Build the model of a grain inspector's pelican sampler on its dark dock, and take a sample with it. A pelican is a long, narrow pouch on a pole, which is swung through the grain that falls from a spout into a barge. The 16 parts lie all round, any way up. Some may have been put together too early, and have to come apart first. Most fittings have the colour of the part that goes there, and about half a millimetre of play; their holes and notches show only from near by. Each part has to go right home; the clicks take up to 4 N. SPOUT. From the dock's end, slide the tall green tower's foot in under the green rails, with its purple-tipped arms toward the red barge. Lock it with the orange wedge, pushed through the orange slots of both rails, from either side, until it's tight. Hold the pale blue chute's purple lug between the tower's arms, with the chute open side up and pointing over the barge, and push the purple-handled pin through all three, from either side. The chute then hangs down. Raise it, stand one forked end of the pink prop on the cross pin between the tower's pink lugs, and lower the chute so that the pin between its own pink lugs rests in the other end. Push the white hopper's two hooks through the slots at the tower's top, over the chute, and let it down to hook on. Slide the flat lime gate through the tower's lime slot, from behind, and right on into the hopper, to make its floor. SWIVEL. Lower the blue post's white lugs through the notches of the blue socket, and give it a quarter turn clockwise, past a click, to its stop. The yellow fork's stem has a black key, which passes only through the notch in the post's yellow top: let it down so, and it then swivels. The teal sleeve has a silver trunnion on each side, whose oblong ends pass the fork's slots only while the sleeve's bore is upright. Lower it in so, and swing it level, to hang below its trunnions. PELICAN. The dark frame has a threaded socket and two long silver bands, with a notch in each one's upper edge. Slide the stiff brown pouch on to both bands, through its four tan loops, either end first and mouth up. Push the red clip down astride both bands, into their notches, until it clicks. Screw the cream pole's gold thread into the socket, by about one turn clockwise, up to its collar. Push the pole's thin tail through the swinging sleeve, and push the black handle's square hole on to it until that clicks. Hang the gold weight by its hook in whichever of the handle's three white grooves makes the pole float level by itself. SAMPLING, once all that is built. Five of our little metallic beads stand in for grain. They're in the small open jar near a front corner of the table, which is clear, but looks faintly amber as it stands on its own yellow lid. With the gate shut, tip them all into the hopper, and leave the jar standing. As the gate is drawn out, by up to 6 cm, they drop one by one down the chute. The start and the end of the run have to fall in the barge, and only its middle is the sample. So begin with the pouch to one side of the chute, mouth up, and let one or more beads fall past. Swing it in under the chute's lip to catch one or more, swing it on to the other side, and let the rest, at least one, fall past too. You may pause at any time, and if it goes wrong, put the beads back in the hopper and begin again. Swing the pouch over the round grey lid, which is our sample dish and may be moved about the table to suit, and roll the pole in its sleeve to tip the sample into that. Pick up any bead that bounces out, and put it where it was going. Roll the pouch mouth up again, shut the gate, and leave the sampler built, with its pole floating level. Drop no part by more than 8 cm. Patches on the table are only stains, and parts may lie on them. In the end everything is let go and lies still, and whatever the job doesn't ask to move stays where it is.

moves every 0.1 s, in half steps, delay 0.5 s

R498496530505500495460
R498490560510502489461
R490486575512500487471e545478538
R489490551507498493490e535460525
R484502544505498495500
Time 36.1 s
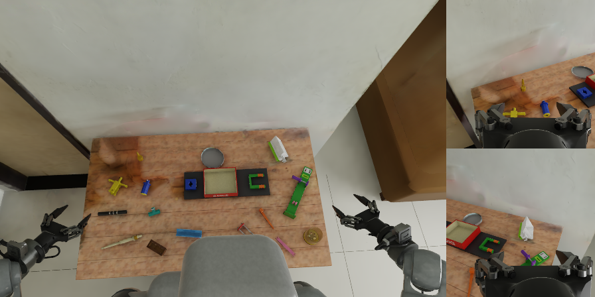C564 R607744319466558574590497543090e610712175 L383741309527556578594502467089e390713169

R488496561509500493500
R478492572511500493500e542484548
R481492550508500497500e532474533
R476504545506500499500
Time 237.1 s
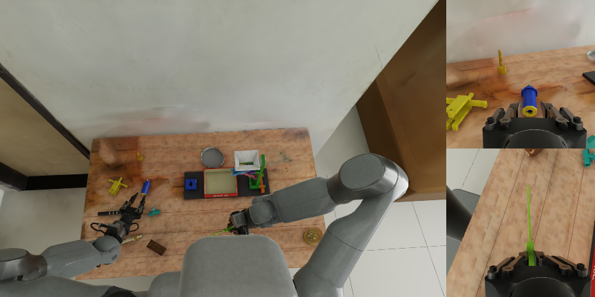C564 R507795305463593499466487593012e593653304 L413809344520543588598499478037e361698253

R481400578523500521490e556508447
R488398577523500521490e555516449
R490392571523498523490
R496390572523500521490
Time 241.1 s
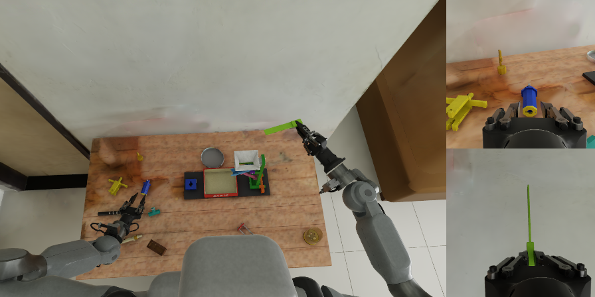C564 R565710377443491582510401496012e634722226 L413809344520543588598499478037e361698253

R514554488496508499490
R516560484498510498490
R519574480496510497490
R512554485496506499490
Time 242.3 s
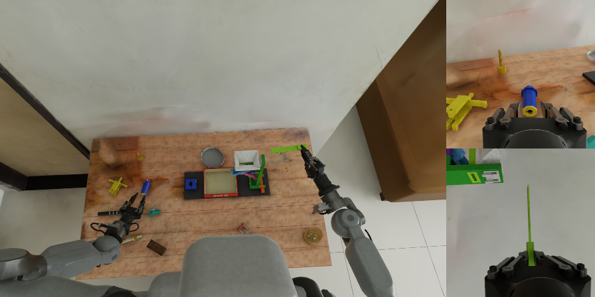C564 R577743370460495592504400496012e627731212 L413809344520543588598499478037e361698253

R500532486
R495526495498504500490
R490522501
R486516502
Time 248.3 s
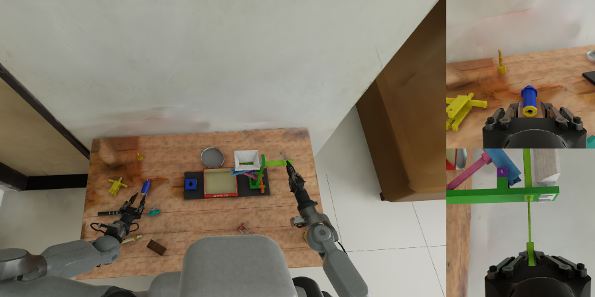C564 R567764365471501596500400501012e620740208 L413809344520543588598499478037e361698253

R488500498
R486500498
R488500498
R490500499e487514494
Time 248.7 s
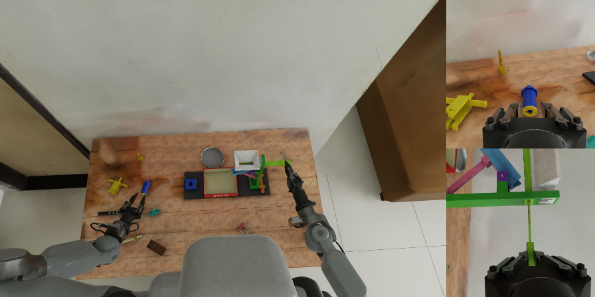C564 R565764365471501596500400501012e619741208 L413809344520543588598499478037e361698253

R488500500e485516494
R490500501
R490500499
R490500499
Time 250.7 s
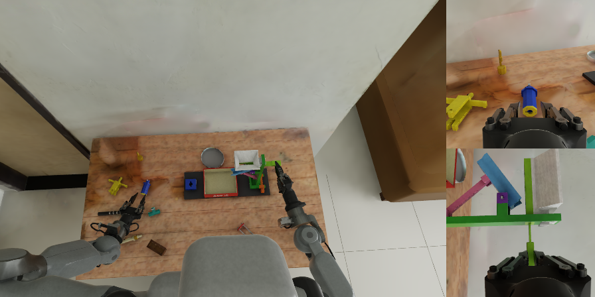C564 R556764364472501596499400501012e611750206 L413809344520543588598499478037e361698253

R490500499502500500490
R490500499
R490500501
R490500501e480514495
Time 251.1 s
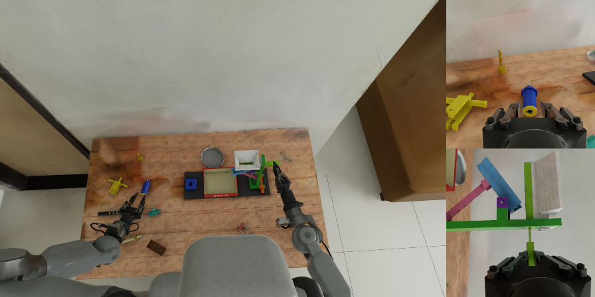C564 R554764364471501596499400501012e610751206 L413809344520543588598499478037e361698253

R490500499e475518493
R492500499
R490500499
R488500500
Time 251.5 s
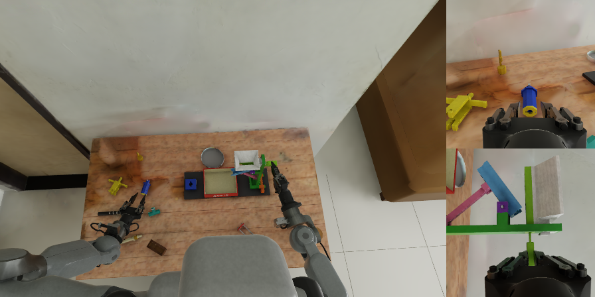C564 R552764364471501596499400500012e606754205 L413809344520543588598499478037e361698253

R488500500e478514495
R490500499e473516492
hold
hold
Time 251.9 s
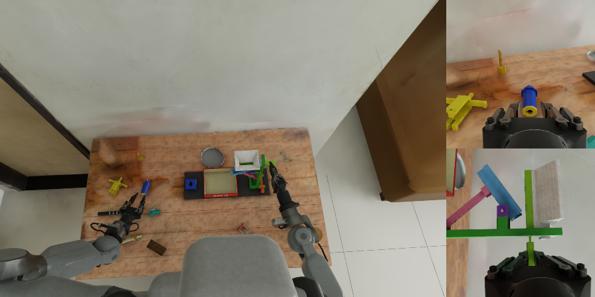C564 R550764364471500596499400500012e603756204 L413809344520543588598499478037e361698253

hold
hold
R500500498498500500514
R500500498500500500508
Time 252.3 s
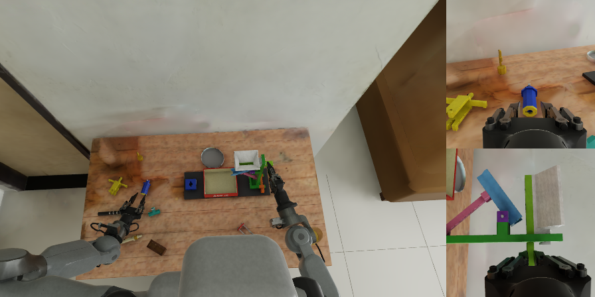C564 R548764364471500596499400500012e600758204 L413809344520543588598499478037e361698253

R500498498500500500505
Re491504495
R502504498e491504495
hold
hold
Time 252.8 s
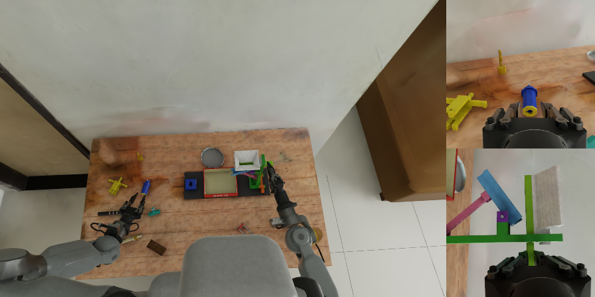C564 R548764363471501596499400500016e600759203 L413809344520543588598499478037e361698253

hold
hold
L501506506
L502512512
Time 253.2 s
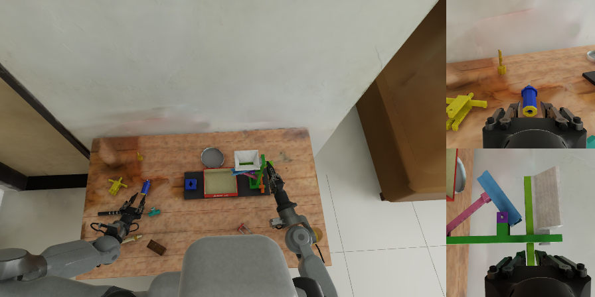C564 R548764363471501596499400501019e599759203 L413809344520543588598499478037e361698253

L502514516
L502512514
L500510512
L500510512
L500510512
L503508510
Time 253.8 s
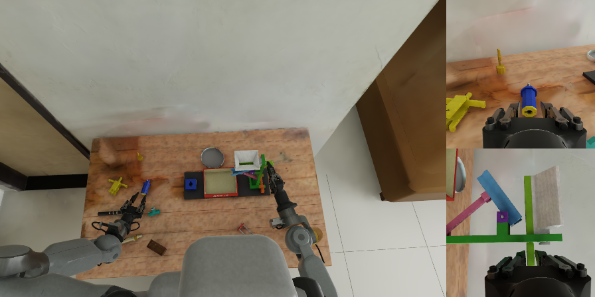C564 R548764363471501596499400501019e599759203 L414811346520543588597499478037e361699256

L501508508
L501508506
L499506506
L501504506
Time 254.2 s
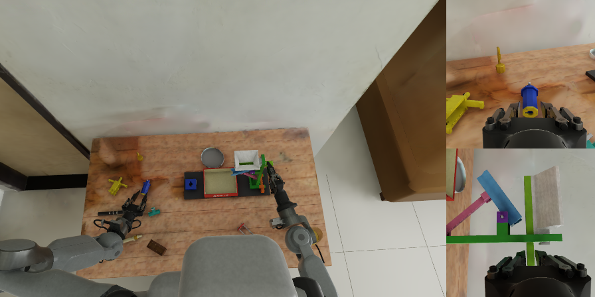C564 R548764363471501596499400500019e599759203 L414813348520543588598500478037e363700260

L501504508
L503504510
L501504510
L501504508
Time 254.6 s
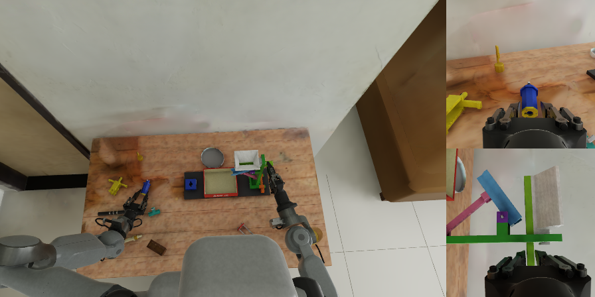C564 R548764363471501596499400500019e599759203 L415814350520543588597500478037e364701262

L501504508
L501504508
L503504508
L501502504
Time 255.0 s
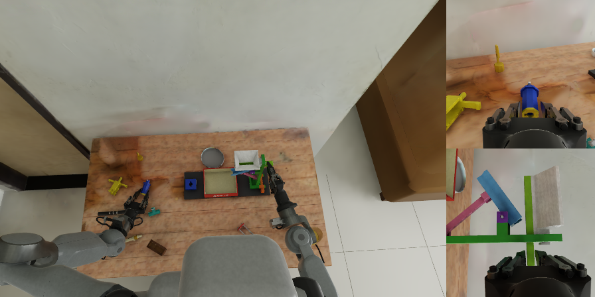C564 R548764363471501596499400500019e599759203 L415815351520543588598500478037e364702264

hold
hold
hold
L500500502500500500463
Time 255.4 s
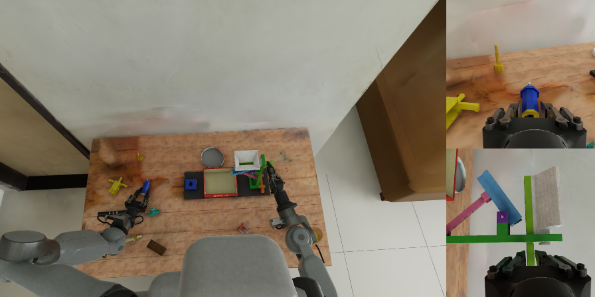C564 R548764363471501596499400501019e599759203 L415816353520543588598500478037e365702266

L500500502500500500463
L500500502500500500474
L500500502500500500475
L500500500500500500475
L500500500500500500475
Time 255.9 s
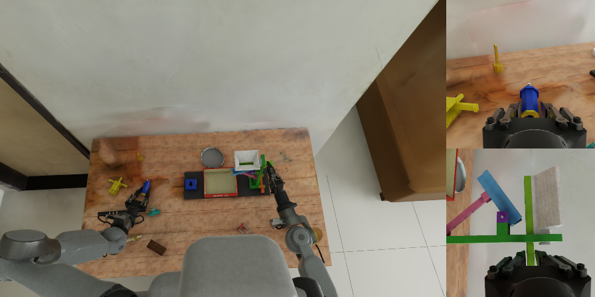C564 R548764363471501596499400501019e599759203 L415816353520543588597500478037e365703266

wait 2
L500488498
L500478498
L501470496
Re483508494 L501468494
Re481510491 L501468494
R504498501 L500476498
L499478492
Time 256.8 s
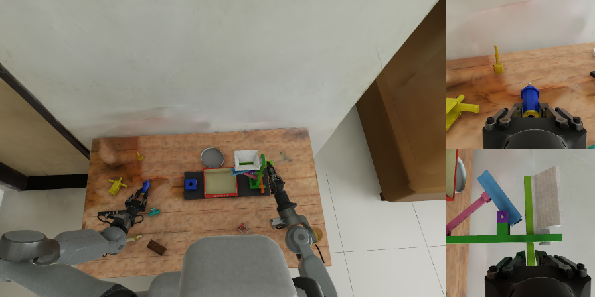C564 R548764363471501596499400501019e598759203 L415815353520543588598500478026e365702265

R500500498 L498478484500502502490
L497476479
Re481508491 L499474480
Re479510493 L499474480502502500490
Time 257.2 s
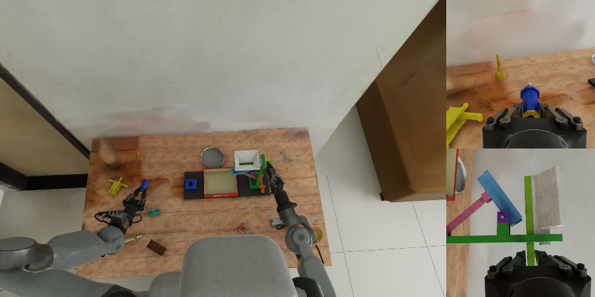C564 R548764363471501596499400501019e597760202 L415809353520543588598500478026e362699259

L500476482
L498478482500502502490
R500500498 L500478484
L506478487501506508490
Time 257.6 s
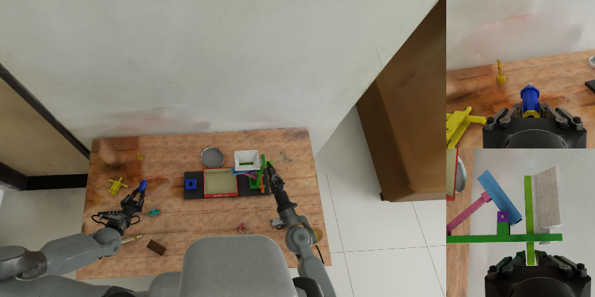C564 R548764363471501596499400501019e596760202 L414805350520543588597501477026e361697253

L514476488502514516490
R500500498e485506494 L516474488504518519490
Re483506494 L509482493503510508490
R502500498 L512484500502512512490
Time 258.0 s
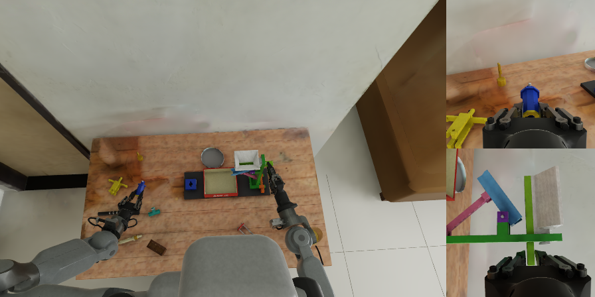C564 R548764363471501596499400501019e594761201 L414801346521543588597502476026e359695243

R501500496 L520482499503522523490
L516482500504516517490
L516484502504514517490
R500498498 L522486501503522525490
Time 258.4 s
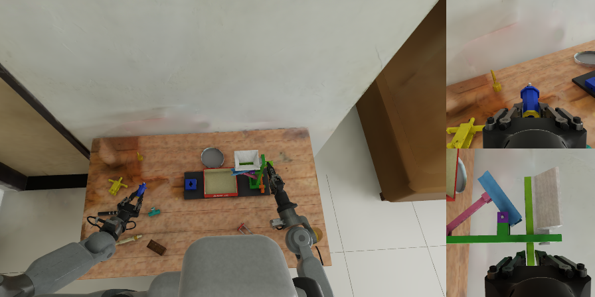C564 R548764363471501596499400500019e593761200 L416797343525545586594512467026e358695234

R501498496 L527480506504526529490
L525482507504526529490
R501500496 L527484506504526527490
Re487504494 L527484506504526527490
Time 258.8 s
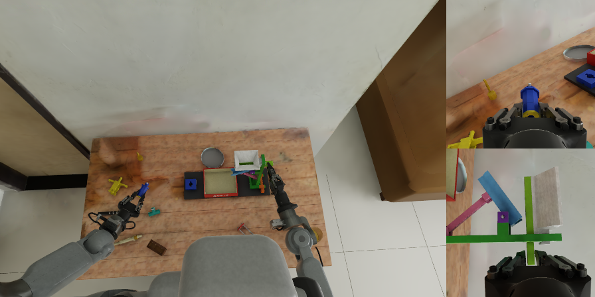C564 R548764362471501596499400501019e592761200 L419795343529547583587524457026e358696230

R501500496e487504494 L529486506502526529490
L529486508504526529490
R502500498 L531484508504528527490
R501500496 L529488508502528527490
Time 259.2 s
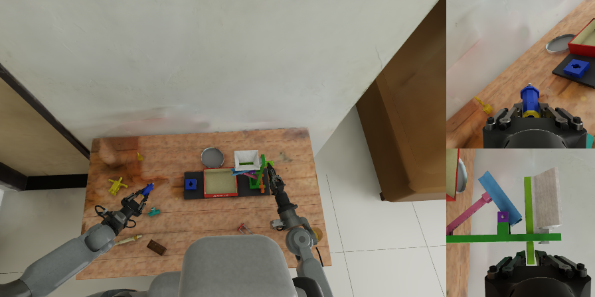C564 R548764362471501596499400501019e592761199 L424793343533552578571541442026e358696229

L529486510504526529490
R501500496 L529486508504526529490
L531486506504528529490
R501500496 L529486508504528529490
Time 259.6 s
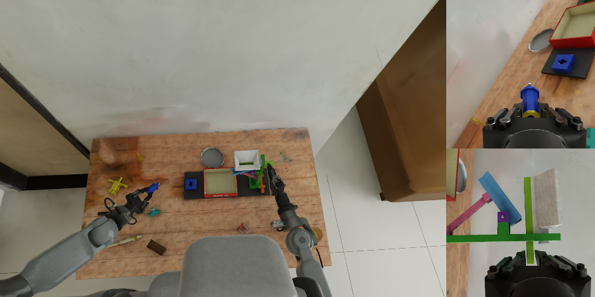C564 R548764361471501596499400500019e591761198 L429791344536558573548555432026e358695232

R501500496 L529488506504528527490
R501500494 L529488508504526527490
R503498494 L527488508504526529490
R501498494 L529488506504528529490
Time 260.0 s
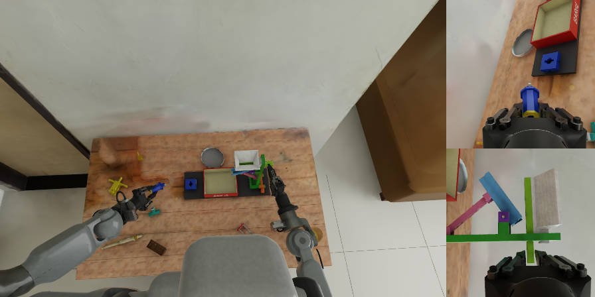C564 R549764361471501596499400501019e591761198 L434789345537565566522563426026e358693238

R501498496 L527488506504528529490e510484546
R501500496 L528490504502526529490e514482548
R503500496 L529488506502526529490
R501500494 L529490506504528529490
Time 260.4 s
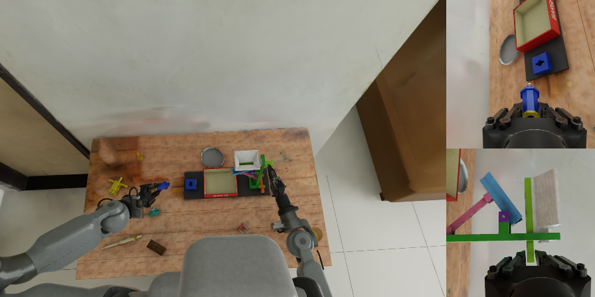C564 R549764360471501596499400501019e591760197 L440788346535571561494567426026e359690247

R501498494 L527488508504528529490
R501498496 L526492504502526529490
R503500496 L527490506504526529490
R501500496 L527490506504528529490
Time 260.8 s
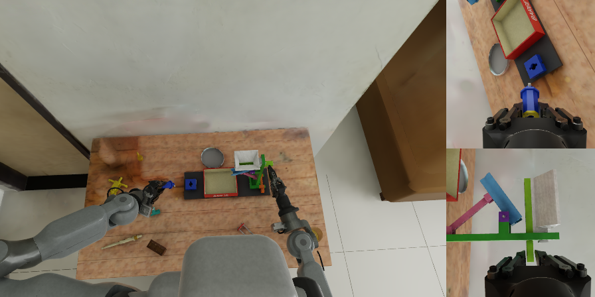C564 R549764359471501596499400501019e591760196 L445786347531577555466563431026e362686257

R501500494 L525490505504528529490
R501498494 L525492505504528529490
R503498496 L525494505502528529490
R501498496 L525494505502526531490
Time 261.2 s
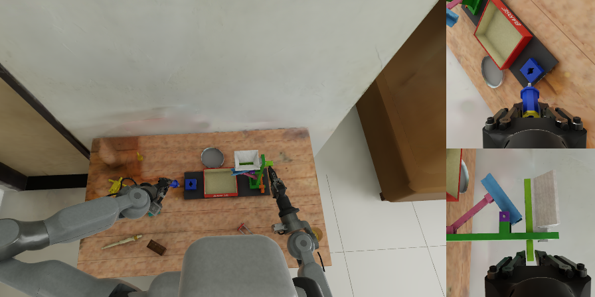C564 R549764358471501596499400501019e591759195 L450784348525582552441555441026e368679270

R501500496 L523494511504526531490
R501500494 L525496509504528529490e554476548
R503500494 L523500511504528529490e556480546
R503500494 L527504512502526529490
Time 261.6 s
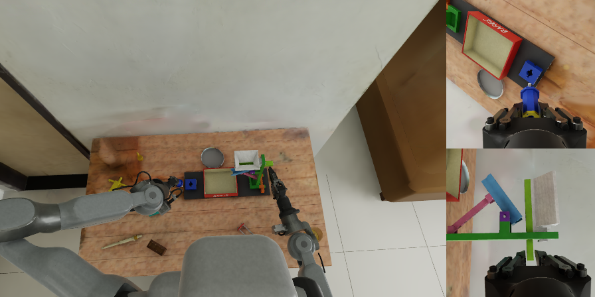C564 R550764357471501596499400501019e591759194 L456783349517585549420542456026e376671282

R501498496 L524510513502524527490
R501498496 L520514515503520523490
L515518512502518518490
L507524511500510512490
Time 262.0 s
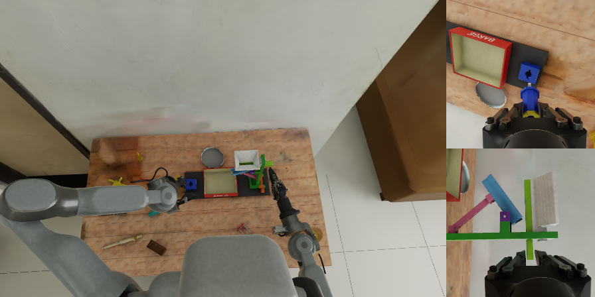C564 R550764357471501596499400501019e591758194 L460782350508587549406523474026e388664292

R500500498 L498528512501504506490
L496530512
L499528510500502502490
R500500498 L499526510
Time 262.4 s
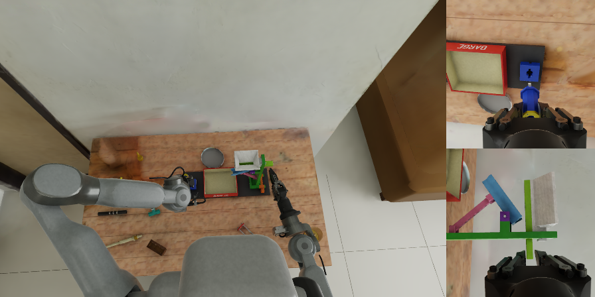C564 R550764356471501596498400501019e591758193 L466784353501587550401507490026e400661301

L499524510499502504490
L497522510
L499518508
L497516506502502502490
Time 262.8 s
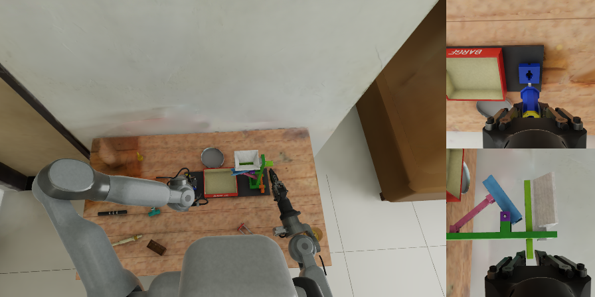C564 R550764356471501596499400501019e591757193 L466789355499587550400503494026e405663305

R500500498 L499516504
L499516504
L497514504
L497512504
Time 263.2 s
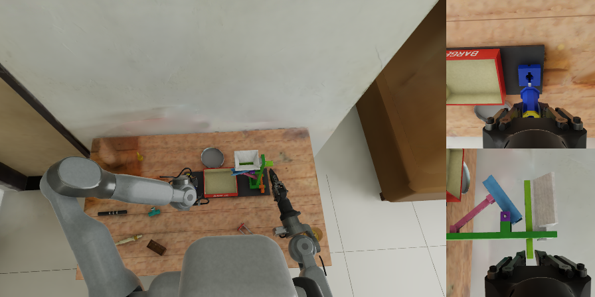C564 R550764355471501596499400501019e591757192 L466793357498587550400501495026e407666307

L498512502
L498510502
R500500498 L497510504
L497510504
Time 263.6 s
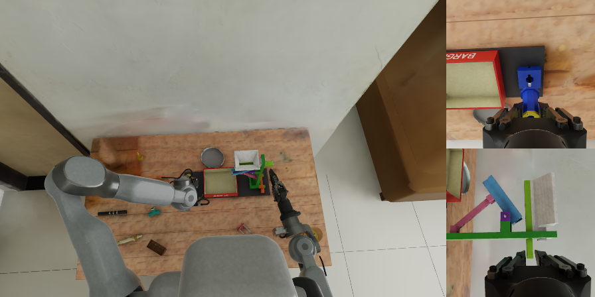C564 R550764355471501596499400501019e591757192 L467796357498587550400500496026e409668309

L497510504
L498512502
L499512504
L498512502
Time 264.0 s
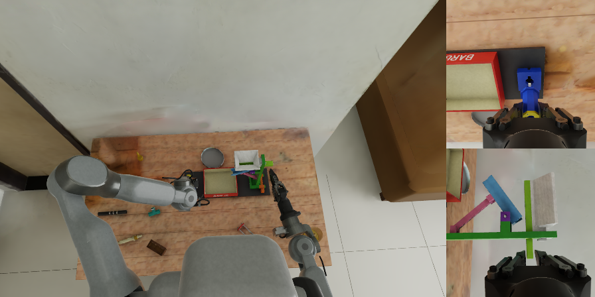C564 R550764355471501596499400501019e591757192 L466798358498587550400500496026e409669310

L497510504
R500498498 L498510502
L498506502
hold
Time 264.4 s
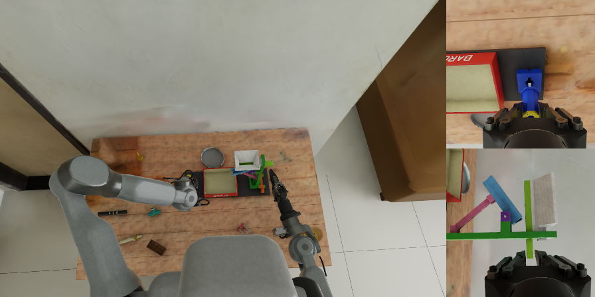C564 R550764355471501596499400501019e591757192 L466800358498587550400500496026e410671310

hold
hold
hold
L500504500500498498490
